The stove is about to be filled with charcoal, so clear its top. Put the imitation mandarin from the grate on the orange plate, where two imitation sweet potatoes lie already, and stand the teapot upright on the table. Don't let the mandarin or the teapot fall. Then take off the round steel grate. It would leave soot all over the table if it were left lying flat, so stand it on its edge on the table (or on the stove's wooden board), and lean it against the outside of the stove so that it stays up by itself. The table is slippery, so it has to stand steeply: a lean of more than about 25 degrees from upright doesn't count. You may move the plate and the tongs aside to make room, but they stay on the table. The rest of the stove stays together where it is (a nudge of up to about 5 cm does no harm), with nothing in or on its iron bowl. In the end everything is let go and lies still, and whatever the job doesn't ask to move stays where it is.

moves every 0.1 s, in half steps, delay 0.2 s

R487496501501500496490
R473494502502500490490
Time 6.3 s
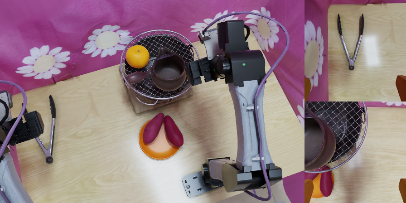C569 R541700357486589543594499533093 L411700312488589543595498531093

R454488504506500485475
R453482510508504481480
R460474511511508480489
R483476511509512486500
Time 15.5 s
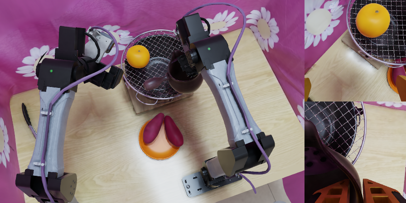C569 R535708366512591540590473535010 L465701359528582549587499451093

R469458518520494521490 L513494507503506497500
R474462517518494519490 L510494509
R478470514515496514490 L505496503
R486478507512496509490 L503496503
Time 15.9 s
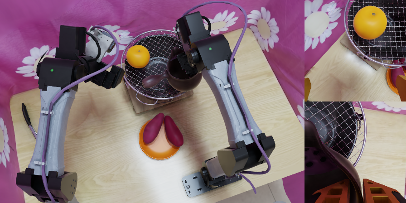C569 R533705367508589544590475535010 L467701359531582549586499449093

R493484503509498506490
R498490500505498503490
hold
hold
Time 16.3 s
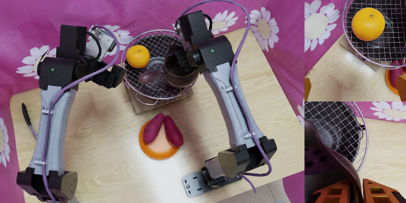C569 R531702368503587549591477535010 L467701359531581549585498448093

R502506500
R502506500
R502506500
R502506500
R502506500
R500506500
R500506500
R502506500
R520506501498510498490
R539506501498518498490
R566508501497530497490
R586508499497540497490
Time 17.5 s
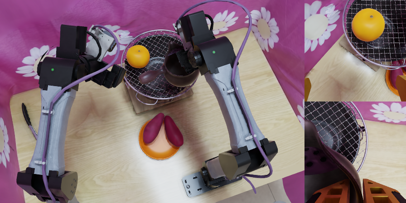C569 R533702369503587549591478534010 L468700359531581549585499448093

R581506496498538498490
R586506491497540495490
R589504488497542495490
R581500486499540496490
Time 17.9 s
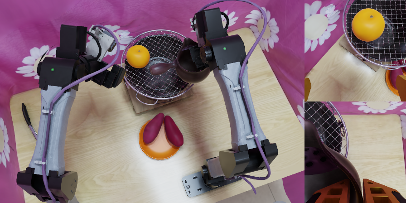C569 R543702370510587548595478520010 L468700359531581549585499448093

R588502485497542495490
R588504483497544495490
R582504484495540495490
R586506485495542495490
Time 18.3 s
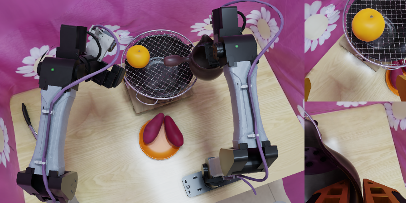C569 R557703370520587545597478500010 L468700359531581549585499448093

R589510488493544494490
R580510490493540496490
R582522492493544496490 L510510509
R581528494493546496490 L521516515
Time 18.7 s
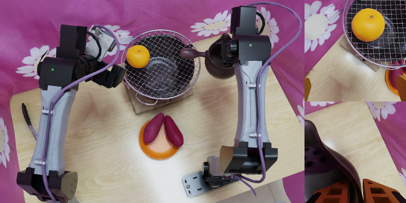C569 R570703369529586541595477481010 L468700359531581549585499448093

R571526496495540495490 L523520518
R570542498495542495490 L533532528
R567560501495542495490 L539540536
R566570501493542494490 L542544538
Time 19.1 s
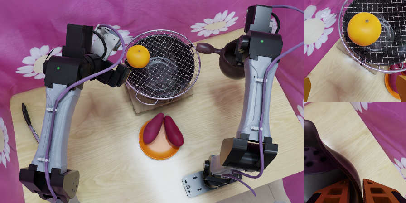C569 R580706368536587534590476464010 L472702362533581549584499446093

R557582503493540494490 L544546539
R548586505497536493490 L540542540500494502500
R542592504499536494490 L540538540502492502500
R534568504499528494490 L525526532502492500500
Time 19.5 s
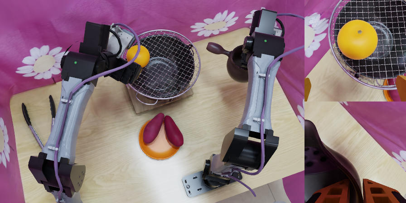C569 R587717367541588525584475451010 L481709367533581548584498445093

R530566505500528492490 L520524531504492501500
R528572504502526490490 L515526534504492501500
R525592500498528491490 L518534537504494501500
R521576497495524493490 L516532530
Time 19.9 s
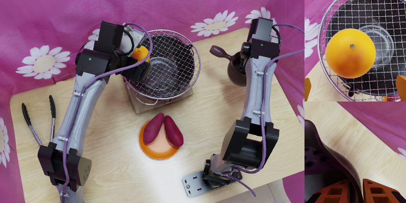C569 R590726368543588522579475444010 L485714371532582548584499446093

R522572501498524491490 L512536529
R522568503500522490490 L508532528
R521574499498522491490 L508532528
R519572496495522493490 L508536527
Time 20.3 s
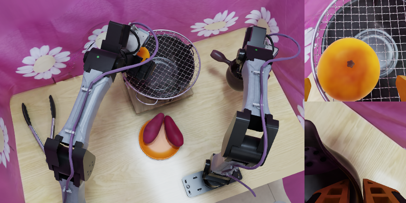C569 R591738367545588518574475437010 L489719375532581548584499446093

R517550496495518493490 L504528517
R516540493498514491490 L500520510
R514536491496512491490 L495512505
R513538489494510490490 L495510503
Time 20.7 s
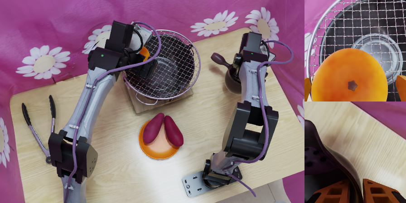C569 R592747368546587516570475433010 L491723378532581549584499446093

R513536489494510492490 L496512501
R513534489494508492490 L496512501
R511534488492508492490 L496512499
R511536486491508494490 L497512497
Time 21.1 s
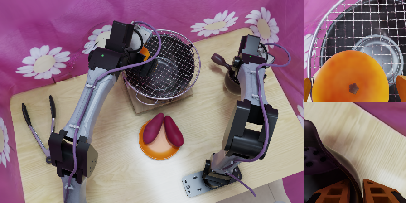C569 R592751368547587516569476432010 L490723379532580550585500447093

R511536486491508494490 L498512498
R510530484491508494490 L498512498
R510524484491508494490 L498508498
R509518486491508494490 L498506498
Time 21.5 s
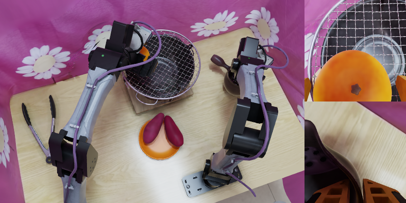C569 R592754369547587517569476432010 L490723379531581550585500448093

R510518484491508494490
R510518484489508493490
R510518482489508493490
R508516483491506494490
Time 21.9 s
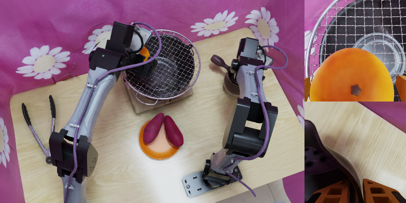C569 R593754369547586517568476431010 L490724379531581549585499448093

R506512485491504496490
R503512486491504496490
R503512486490502498490
R501512486490502498490
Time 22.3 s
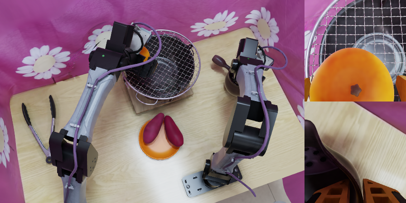C569 R594755368549586515566475430010 L490724379531581549585499448093

R501512488492500500490
R499512487492500500490
R499512487492498500490
R499512487492498500490
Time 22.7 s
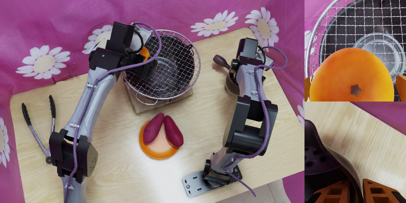C569 R594754368550585515565474429010 L490724379531581549585499448093

R499512487492498500490
R499512487491498502490
R498512489492498500490
R498512489492498500490
R498512489491500502490
R499512487491500502490
R498512489491498502490
R500508492496500501514 L500498500500500500460
R501506496496500501514 L500498500500500500460
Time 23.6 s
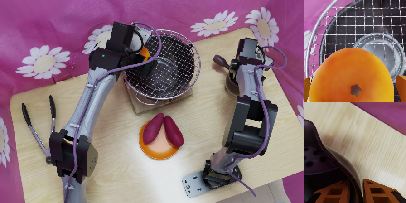C569 R594754368551585515565474429010 L490724379531581549585499448093

R499506494496500501524 L500498500500500500460
R496492499502498502513 L500498500500500500460
R495484503505498503507 L500498500500500500460
R495484503505498503500 L500498500500500500460
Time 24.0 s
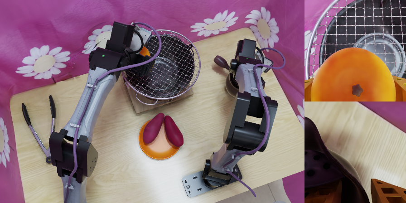C569 R595757367552585510564469430032 L490724379531581550585500448072

R495486503505498503500
R495486503507498504500
R495486503505498503500
R495486503505498503500
R495484505507498504500
R495486505507498504500
R497488503505498503500
R492482500
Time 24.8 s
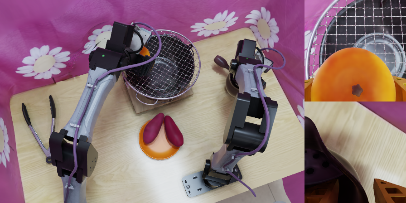C569 R594756367551585512565471430035 L490724379531581550585500448072

R486474497
R475446494 L499482494
R466418498 L498464489
R460388503507490506500 L499438479
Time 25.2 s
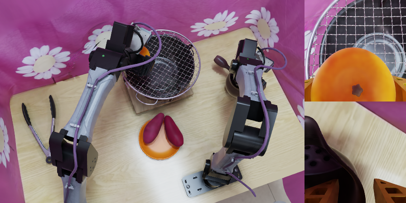C569 R593754365550586511565471430035 L490724379531581549585500448072

R454372502508480510500 L498420473
R458396495507472514500 L500444473
R459428493505466515500 L499476477
R460462495501464515500 L501510480489500502490
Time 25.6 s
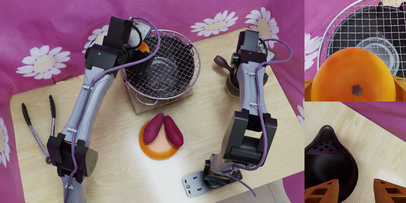C569 R589735366547586520570477432035 L489712378532579553585501448072

R463478502501462513500 L504514484491500502490
R465482508506462512500 L504510491
R469484509508464510500 L506508493
R478490507506472508500 L505506495
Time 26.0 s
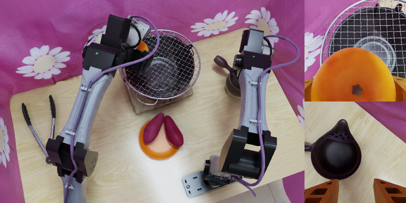C569 R583730364537589528582483445035 L489712376531580551585500448072

R482498508506472508500 L503506497
R481502512508472508500 L500506498
R478500514512468511500 L500504500
R481494518515472507500 L500504500
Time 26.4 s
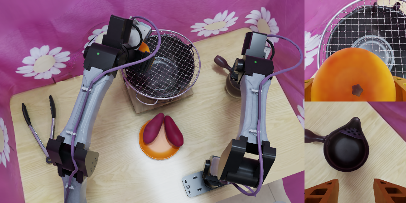C569 R580729363530590533588487455035 L490712375531581550585500448072

R486492524513480505500 L500504500
R492492525512486503500
R496496526510492500500
R499496524508494500500
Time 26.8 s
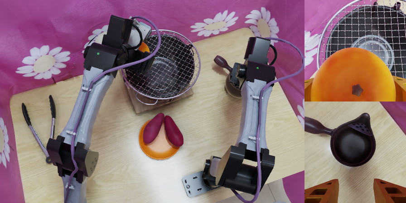C569 R578729362523590537593491464035 L490713375531581550585500448072

R501496523508496500500
R499496520508498500500
R501498515
R500500508
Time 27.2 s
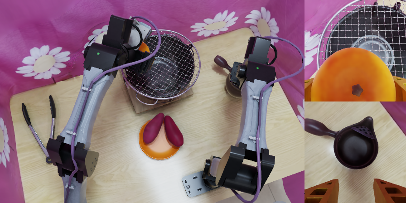C569 R578729364522589540594493466035 L490713375531581550585500448072

R499502504
hold
R500504500
R500504498
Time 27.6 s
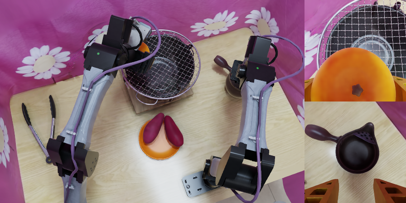C569 R578728365522588542594493466035 L490713375531581550585499448072

R500504500
R500504500
R500504500
R500504500
R500504500
R500504500
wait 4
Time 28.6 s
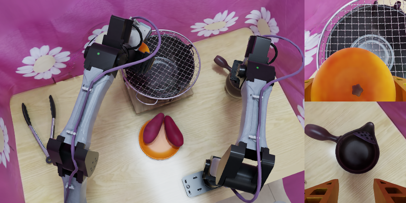C569 R578728365522588542594493466035 L490713375531581550585499448072

R494500499502492500500 L505500479500496500490
R488500497506484499500 L512502458500492500490
R482498496511476498500 L518490432502488498490
R480488497519468498500 L524444423513484495490
R482472500525466498500 L523416419521482490490
R481466504530464497496 L521424419521480490490
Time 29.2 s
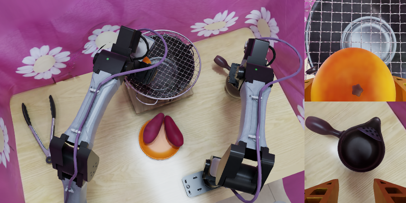C569 R575732364517589542596494474035 L492723366525587542587499451072

R478470507528462496500 L515436424518478492490
R476474507528460496500 L514442429518476492490
R478474507528460496500 L514444431518474492490
R476472507530460495500 L512446429518474492490
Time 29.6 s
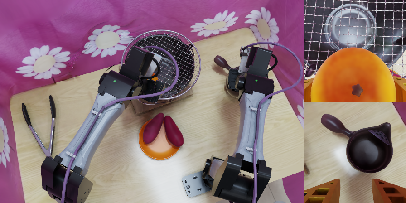C569 R573731363510585551599497487032 L497721352523587544589499455072

R476470507530460495500 L510446428516474491490
R473468508532460493500 L510452428516474491490
R473468508532460493500 L508460428516472491490
R474468506533460491500 L504470429514472493490
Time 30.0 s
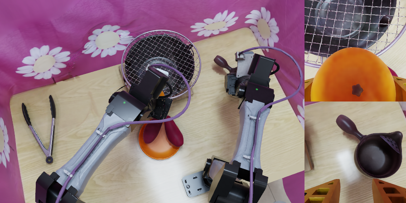C569 R570731363499580560600497505032 L502720337518586547593501463072

R474468506533460489500 L503482433514472493490
R472468506535460490500 L500492436512470492490
R472468506535462490500 L497496442512472492490
R472468504536462488500 L497506452512474491490
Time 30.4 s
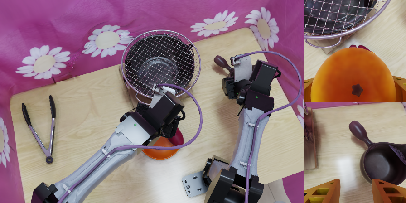C569 R567731363491575566598494519032 L506723326514586549595502469072

R472466504538460486500 L495516460515474489490
R474466504536464488500 L496514472515476489490
R474466504538464486500 L499520485515478487490
R472466504539462484500 L503526497516480485490
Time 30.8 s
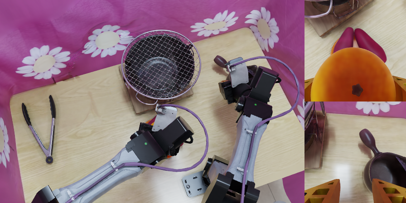C569 R563731362483567572594489533032 L507732315507587549597505477072

R475468502536464486500 L502526502515484487490
R473466502539464484495 L503532503515486487490
R473466500541464483495 L509536506515488487490
R474468498539466484500 L509536506515488489490
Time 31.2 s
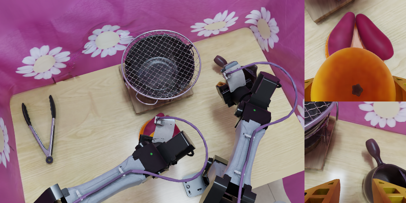C569 R560730362474560576587480545031 L507742311504587550598505483072

R472468498541464483500 L510544509513490489490
R469466499543462481500 L512552511512490491490
R474470498539468482500 L510544510512490492490
R472468496543466481500 L511538515512492494490
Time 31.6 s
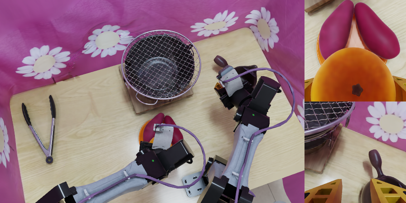C569 R557730362466551579579469553027 L507752309505586551599503486072

R470466495546464478500 L512530521512494492490
R467468492550460477500 L509526523512494492490
R465468492553458475500 L503524521512494494490
R465468490555458474500 L503514521510494494490
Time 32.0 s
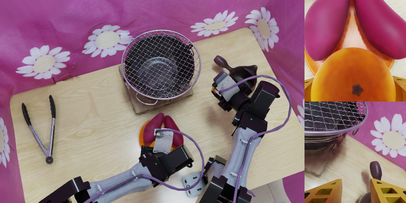C569 R553730361457541580566454559027 L508763309504585552599502488072

R465468490558458472500 L503508521510496494490
R465468490558460472500 L501498521509496496490
R466470488558460472500 L500494516509496498490
R466474488556462472500 L497494514506496499490
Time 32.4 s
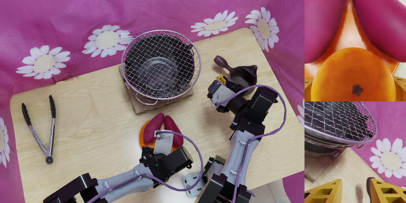C569 R549729360447530580552438558027 L509766309506585553599501488072

R468478488556462472500 L495494511506496499490
R468480487556464472500 L495494511506496499490
R466480486556464472500 L493494511506496501490
R465480484556464472500 L493494511506496501490
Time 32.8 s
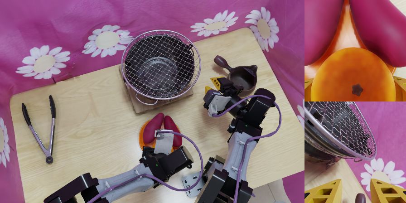C569 R545728359438519576535420549027 L509766310507584554599500488072

R465482484556464472500 L494494509
R467484482553466473495 L496496507
R465484482549468474495 L497496505
R469484483544472477500 L497498503
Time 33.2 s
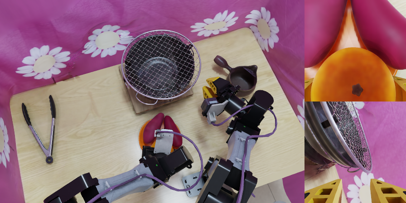C569 R542728357429510569518407531025 L509766311505583556599501489072

R471486483542474479500
R473492484539474480500
R473494484537476482500
R479492485528480486500
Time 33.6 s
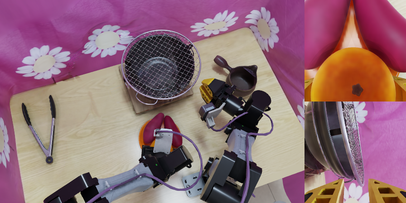C569 R539727356422505563506401515023 L508766311505583556599501490072

R485492486519486490500
R488492489512490494500
R492494492507494497500
R491494494504494499500
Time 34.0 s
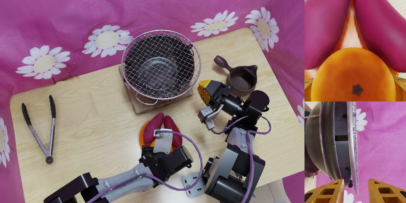C569 R537727355419503558500400505023 L508766311505583556599501490072

R491496494
R493498494
R495500495
hold
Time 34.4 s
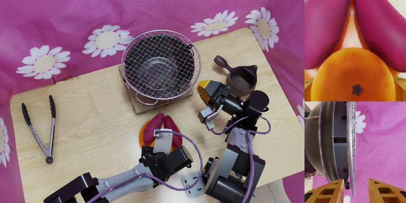C569 R536726354418502557499400502023 L508766311505583556599501490072

hold
hold
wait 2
L502498500498500500514
L502498500498500500513
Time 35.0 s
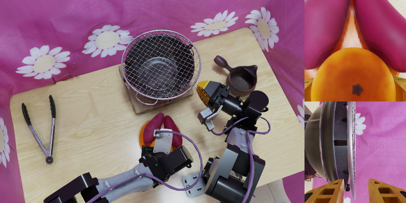C569 R536726354417502556499400503023 L508766311505583556599501490072

L502498500498500500512
hold
hold
hold
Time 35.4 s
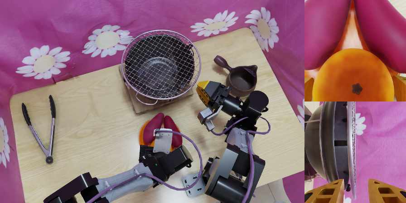C569 R536726354417502556500400503023 L508766311505583556600501490084

R497500505
R492502508498502498500
R487504513498506498500 L501480488
R487508522497510497500 L501462480
R492508527497512495500 L499434469
